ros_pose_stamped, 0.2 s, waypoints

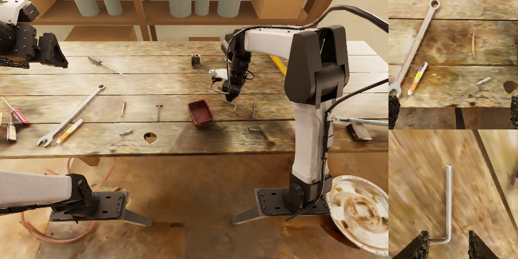R 405 -170 41, -1 0 -100, 86 -50 -1, 35. L 274 351 300, 45 -1 -89, 0 -100 1, 94. Camera -83 1 556, 54 -2 -84, -2 -100 1
right_pose: {position: {x: 0.4050, y: -0.1699, z: 0.0407}, orientation: {x: -0.867, y: -0.498, z: 0.005, w: 0.002}}
right_gripper: {position: 0.0347}
left_pose: {position: {x: 0.2741, y: 0.3515, z: 0.3002}, orientation: {x: 0.973, y: 0.000, z: 0.229, w: 0.006}}
left_gripper: {position: 0.0940}

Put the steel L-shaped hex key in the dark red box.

right_pose: {position: {x: 0.4028, y: -0.1706, z: 0.0238}, orientation: {x: -0.867, y: -0.497, z: 0.005, w: 0.003}}
right_gripper: {position: 0.0345}
